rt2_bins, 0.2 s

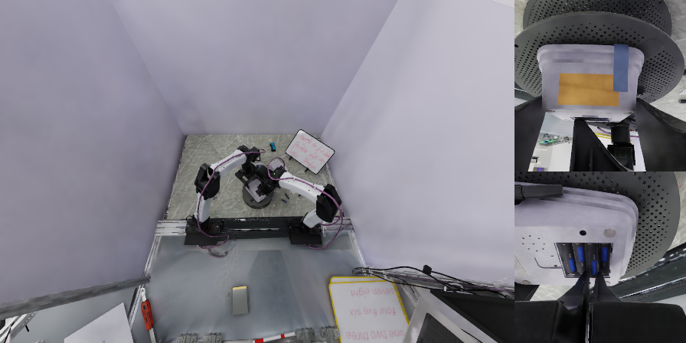R 183 -34 120, 16 14 -98, -75 -63 -21, 5. L 250 13 118, -15 -11 -98, 65 -76 -1, 85. Camera -160 12 972, 50 -3 -87, 1 -100 3

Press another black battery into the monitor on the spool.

0 128 128 128 128 128 128 238 128 128 128 128 128 127 139
